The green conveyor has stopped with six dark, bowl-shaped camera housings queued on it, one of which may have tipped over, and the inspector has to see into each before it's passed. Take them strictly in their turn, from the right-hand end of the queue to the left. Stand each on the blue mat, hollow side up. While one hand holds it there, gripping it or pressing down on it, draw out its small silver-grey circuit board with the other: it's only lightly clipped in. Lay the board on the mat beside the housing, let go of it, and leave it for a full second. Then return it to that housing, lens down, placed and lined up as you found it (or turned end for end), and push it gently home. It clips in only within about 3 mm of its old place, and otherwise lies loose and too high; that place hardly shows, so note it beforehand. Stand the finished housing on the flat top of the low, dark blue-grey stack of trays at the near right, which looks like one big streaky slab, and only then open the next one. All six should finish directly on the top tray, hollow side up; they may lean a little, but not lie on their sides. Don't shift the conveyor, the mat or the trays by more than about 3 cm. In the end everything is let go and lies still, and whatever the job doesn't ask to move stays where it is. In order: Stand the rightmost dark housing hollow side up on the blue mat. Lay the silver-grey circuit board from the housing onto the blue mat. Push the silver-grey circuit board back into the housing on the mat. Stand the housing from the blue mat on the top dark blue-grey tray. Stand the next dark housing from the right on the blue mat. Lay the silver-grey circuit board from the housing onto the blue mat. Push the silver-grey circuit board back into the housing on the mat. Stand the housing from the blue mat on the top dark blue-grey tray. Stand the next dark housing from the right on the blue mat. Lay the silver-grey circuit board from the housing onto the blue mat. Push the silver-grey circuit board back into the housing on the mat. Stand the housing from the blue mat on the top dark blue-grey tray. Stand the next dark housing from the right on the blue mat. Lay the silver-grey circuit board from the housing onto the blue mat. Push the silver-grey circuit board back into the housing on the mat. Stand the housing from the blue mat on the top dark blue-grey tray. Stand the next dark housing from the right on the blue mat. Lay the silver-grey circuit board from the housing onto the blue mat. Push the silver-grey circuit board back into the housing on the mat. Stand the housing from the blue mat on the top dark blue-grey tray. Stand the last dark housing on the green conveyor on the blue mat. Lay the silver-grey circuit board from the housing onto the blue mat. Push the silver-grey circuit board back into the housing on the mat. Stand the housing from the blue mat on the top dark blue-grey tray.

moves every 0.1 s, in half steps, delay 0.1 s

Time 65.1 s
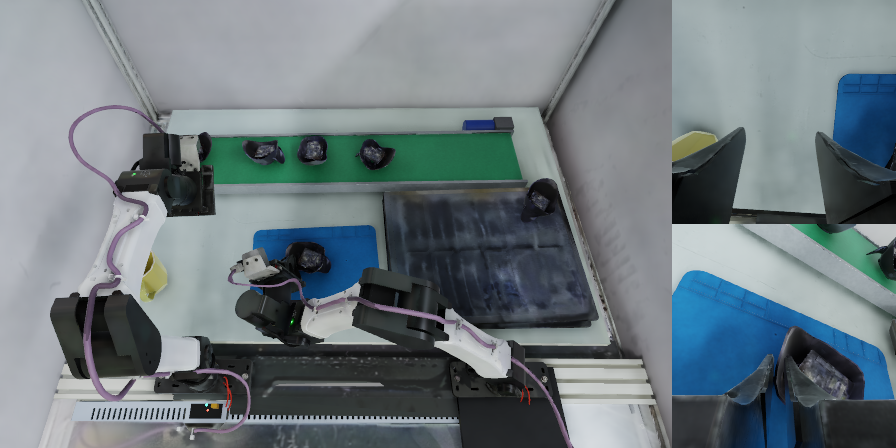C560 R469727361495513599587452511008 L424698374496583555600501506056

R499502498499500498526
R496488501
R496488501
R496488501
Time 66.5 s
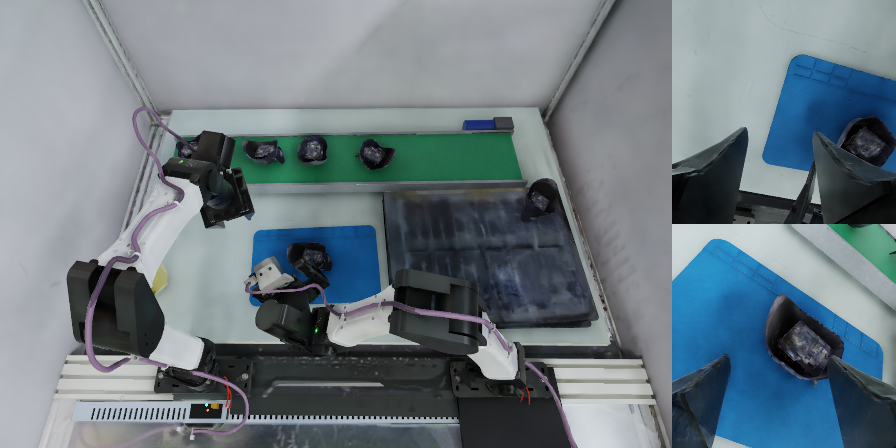C560 R475723351474526593582455536080 L444704371494592539593492535052

R514446512483446540500 L579528468473442488500
R508442511484444542500 L579528468473442488500
R503438508487442545500 L579528468473442488500
R502436503488438544500 L577530466472442486500
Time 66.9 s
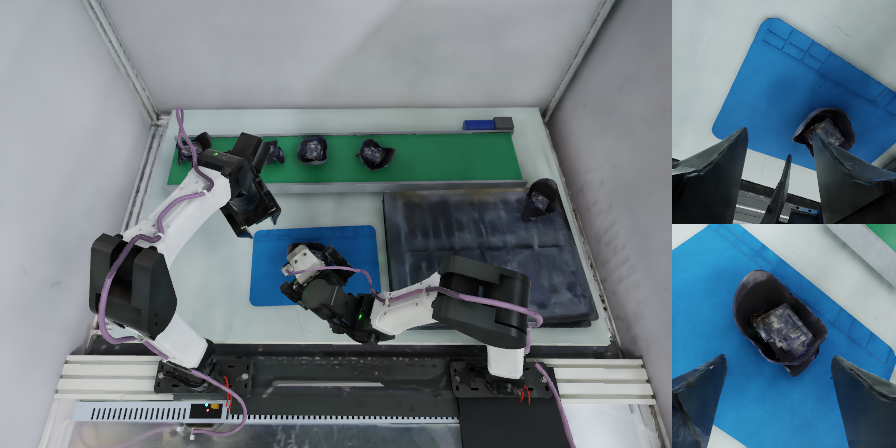C560 R485724353454535581577470557084 L457709369493596527581490557052

R502438503490438543500 L579532462472444486500
R486436498496450538500 L557522467477458490500
R482434496501452537500 L553522467477462490500
R481436494502454536500 L545520471480466490500
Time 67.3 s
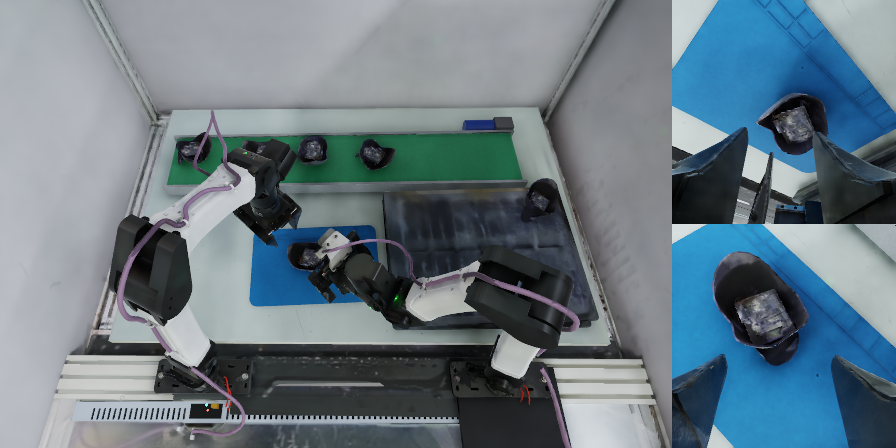C560 R492724355436539567567486573084 L468714367494599516566492575052

R492440496503456533500 L548522471480468490500
R491436504509466531500 L538518471482476493500
R477438502512470529500 L532518473484482495500
R467442500513472528500 L522518476488486497500
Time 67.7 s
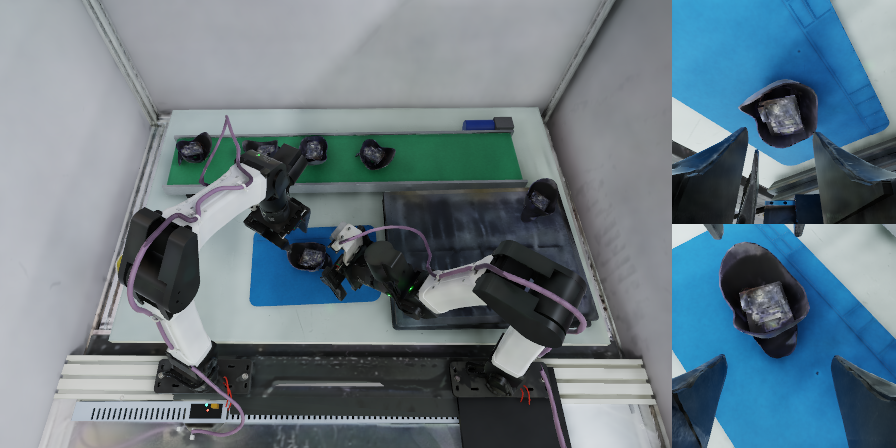C560 R494725355426539554558497581084 L474716365497600509554494584052

R469450506514476525500 L520520477489490498500
R474458512514482522500 L519522476489492498500
R474464512514484519500 L516524475488494501500
R474462512514484519500 L514526475488494501500
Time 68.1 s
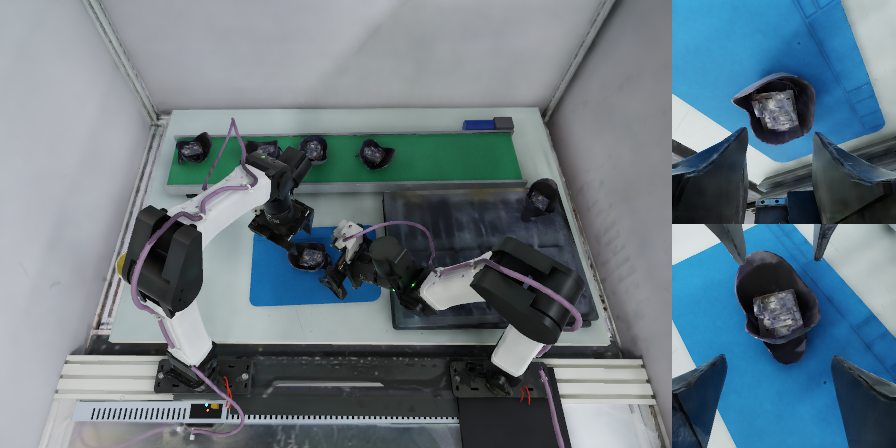C560 R492725354420536547551502586084 L477718365498600507549495587052

R474458515516486521500 L512528473488494501500
R475454516517488520500 L509526473488496501500
R475450516517490520500 L507524472488498501500
R475446514520490520500 L504520475490500503500
